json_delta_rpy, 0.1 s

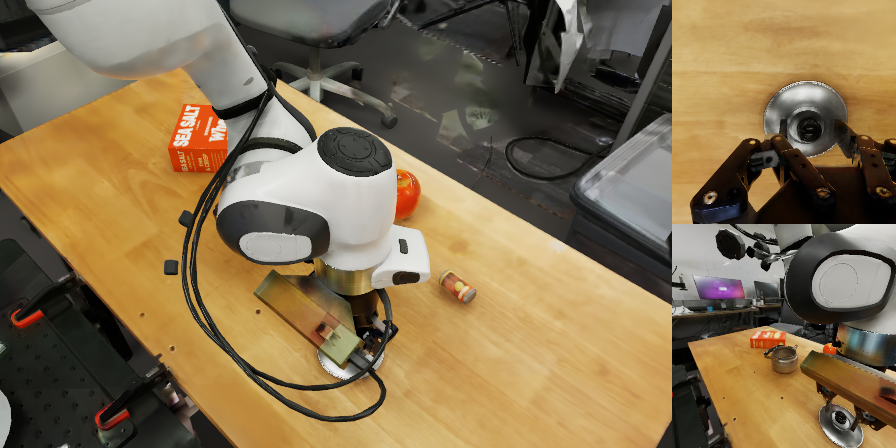R 437 -235 34, 0 0 -100, -3 100 0, 47. Camera 145 -503 701, 48 48 -74, 71 -71 0

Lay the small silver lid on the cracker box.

{"arm": {"grip": 0.58}}
